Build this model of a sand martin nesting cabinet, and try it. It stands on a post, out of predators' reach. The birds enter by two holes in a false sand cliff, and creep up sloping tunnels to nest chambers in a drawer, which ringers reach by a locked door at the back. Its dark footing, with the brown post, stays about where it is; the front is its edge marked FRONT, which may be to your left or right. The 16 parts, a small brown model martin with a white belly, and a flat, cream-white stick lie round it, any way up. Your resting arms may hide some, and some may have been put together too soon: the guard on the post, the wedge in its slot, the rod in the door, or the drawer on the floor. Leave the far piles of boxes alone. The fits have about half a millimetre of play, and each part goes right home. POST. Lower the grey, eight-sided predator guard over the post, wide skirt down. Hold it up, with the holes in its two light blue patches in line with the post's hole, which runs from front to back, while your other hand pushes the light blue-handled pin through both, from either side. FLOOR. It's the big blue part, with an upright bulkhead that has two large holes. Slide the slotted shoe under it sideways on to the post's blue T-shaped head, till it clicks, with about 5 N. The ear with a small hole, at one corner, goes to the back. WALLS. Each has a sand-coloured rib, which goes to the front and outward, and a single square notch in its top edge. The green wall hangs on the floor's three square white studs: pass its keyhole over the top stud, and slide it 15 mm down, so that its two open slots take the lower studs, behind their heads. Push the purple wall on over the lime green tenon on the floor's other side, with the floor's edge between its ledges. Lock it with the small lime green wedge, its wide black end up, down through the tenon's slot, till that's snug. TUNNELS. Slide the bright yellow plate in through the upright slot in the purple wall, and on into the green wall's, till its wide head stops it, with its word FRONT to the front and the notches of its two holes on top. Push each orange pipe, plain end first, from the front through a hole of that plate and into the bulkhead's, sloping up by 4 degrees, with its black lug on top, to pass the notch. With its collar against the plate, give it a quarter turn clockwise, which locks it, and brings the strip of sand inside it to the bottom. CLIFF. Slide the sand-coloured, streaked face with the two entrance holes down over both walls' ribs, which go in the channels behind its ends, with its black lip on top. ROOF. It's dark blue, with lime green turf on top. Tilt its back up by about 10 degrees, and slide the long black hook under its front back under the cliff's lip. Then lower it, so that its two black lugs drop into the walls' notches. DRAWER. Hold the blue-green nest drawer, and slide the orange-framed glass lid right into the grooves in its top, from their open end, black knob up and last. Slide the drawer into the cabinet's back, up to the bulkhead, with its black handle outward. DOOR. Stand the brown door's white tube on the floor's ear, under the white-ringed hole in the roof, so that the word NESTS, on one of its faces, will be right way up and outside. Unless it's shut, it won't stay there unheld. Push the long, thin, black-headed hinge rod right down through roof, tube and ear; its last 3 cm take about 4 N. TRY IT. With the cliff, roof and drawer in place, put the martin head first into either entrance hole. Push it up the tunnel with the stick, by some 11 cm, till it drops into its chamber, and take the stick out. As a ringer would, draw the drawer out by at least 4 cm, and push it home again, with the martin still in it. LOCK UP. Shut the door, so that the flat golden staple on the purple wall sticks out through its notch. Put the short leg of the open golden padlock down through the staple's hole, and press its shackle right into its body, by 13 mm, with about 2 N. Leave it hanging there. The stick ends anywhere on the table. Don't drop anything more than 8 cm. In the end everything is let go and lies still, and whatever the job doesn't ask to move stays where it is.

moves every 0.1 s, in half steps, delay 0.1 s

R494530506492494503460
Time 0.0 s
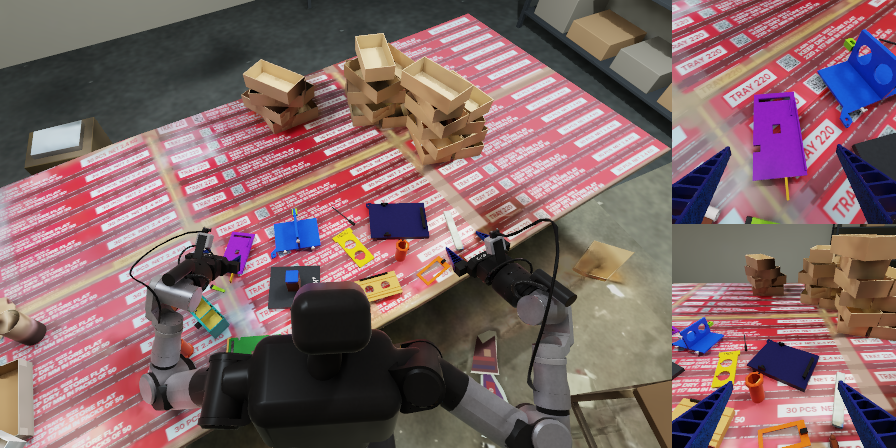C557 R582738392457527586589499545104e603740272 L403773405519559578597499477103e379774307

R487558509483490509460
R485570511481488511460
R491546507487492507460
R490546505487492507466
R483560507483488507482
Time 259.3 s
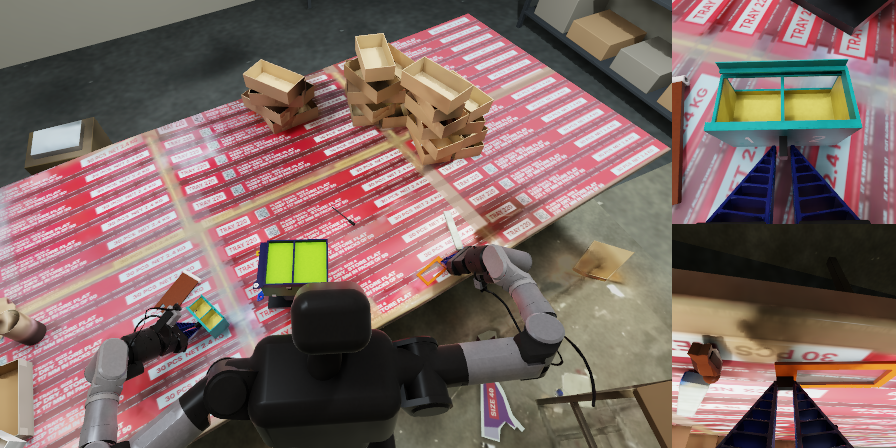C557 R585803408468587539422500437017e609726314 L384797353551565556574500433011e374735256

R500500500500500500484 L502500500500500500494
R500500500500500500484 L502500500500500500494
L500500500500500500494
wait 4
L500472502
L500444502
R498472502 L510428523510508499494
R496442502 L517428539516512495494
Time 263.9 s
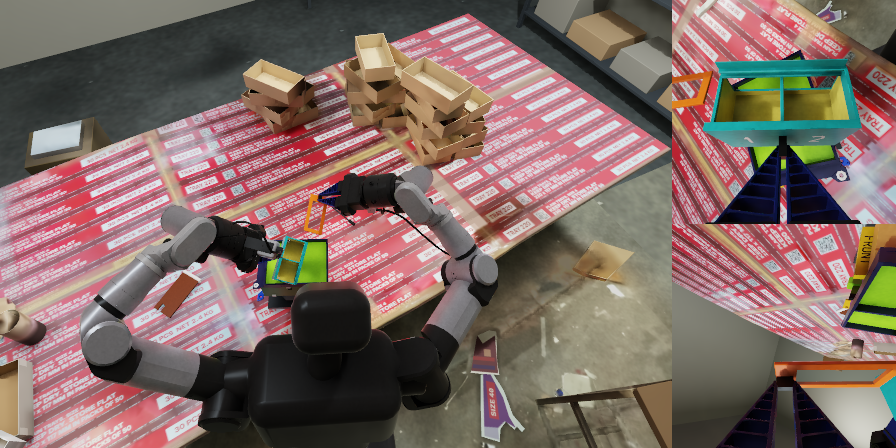C557 R480724421420553529483527405016e577724360 L453732377554583517474536410007e384681308

R479456488509504487490
R473444482511502487490
R479458484507500488490
R486474493504500494490
R491486491504502496490
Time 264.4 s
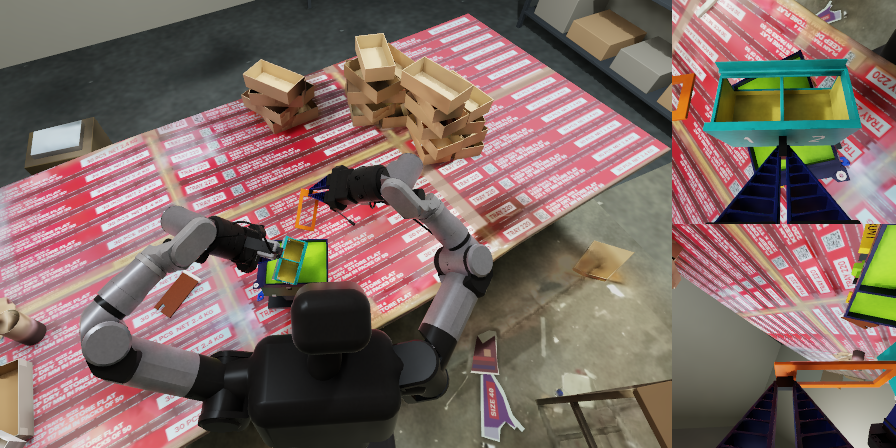C557 R475715418426559534485534407016e572715362 L453732377554583517474536411007e384681308

R493490483
R493488479504502496490e507476490
R497490486e507476488
R495492488
R497494492502500498490
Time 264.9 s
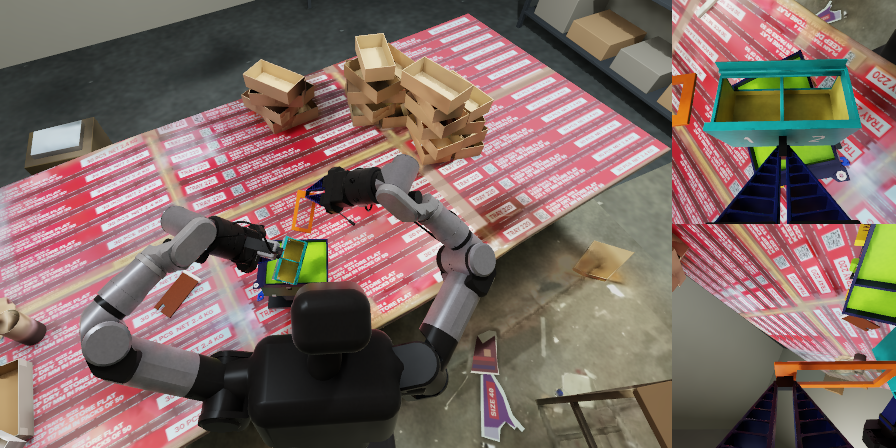C557 R474713415429560536484537408016e572711361 L453732377554583517474536411007e384681308

R497494492
R497494492
R499494492502502498490
R498494494
R500496496
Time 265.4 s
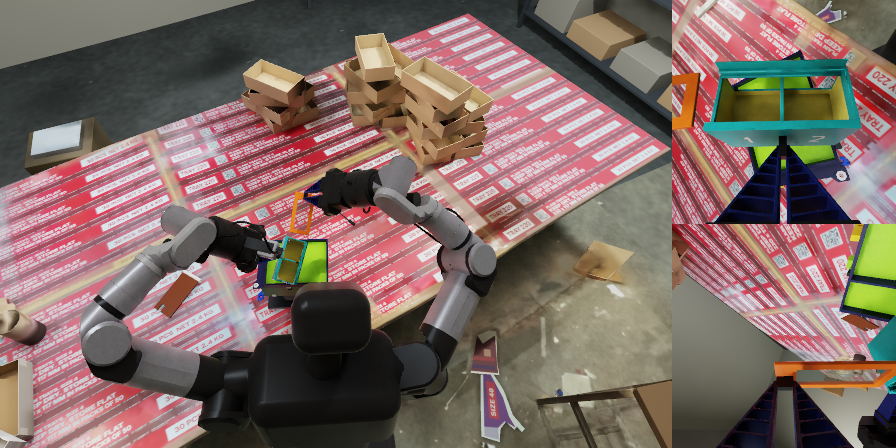C557 R473712413429560537484538409016e572709360 L453732377554583517474536411007e384681308

Re502490494
hold
hold
hold
hold
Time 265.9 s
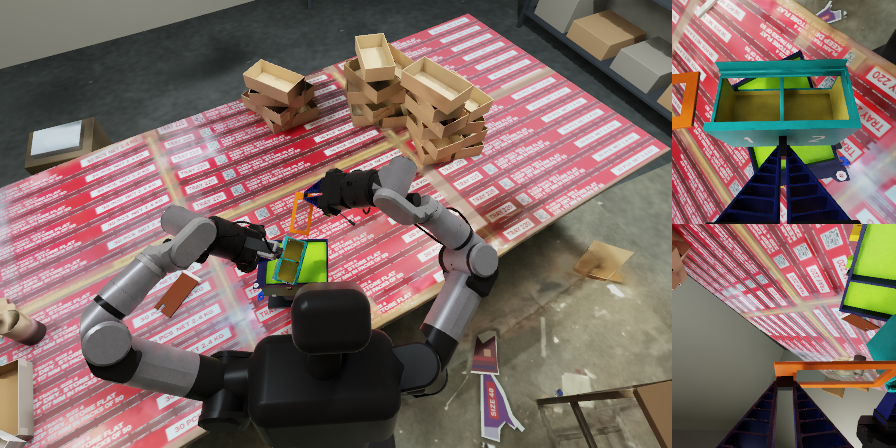C557 R473711412430560538484538409016e573708360 L453732377554583517474536411007e384681308

hold
hold
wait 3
L509510491
L517520481
R505508490 L518520477
